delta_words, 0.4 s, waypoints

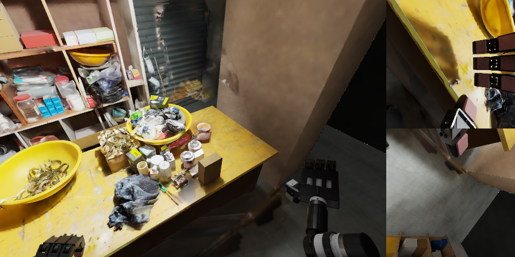R 458 671 418, -21 62 76, 97 6 21, 117, tips -37 85 167, 69 210 227, 67 239 202, 64 257 170. L -405 775 214, 70 39 60, 65 1 -76, 44, tips -21 -100 154, -24 -142 157, -30 -163 133, -34 -183 108. Base. Camera 815, 0 62 78, 100 0 0

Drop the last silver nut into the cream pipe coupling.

R right 1 up 1 tipaway 0t499500499i499500500m500500500r499500500 L left 4 down 3 near 1 tipaway 4 cw 4 tipleft 2 close 1t500500500i499501499m501500500r500500500
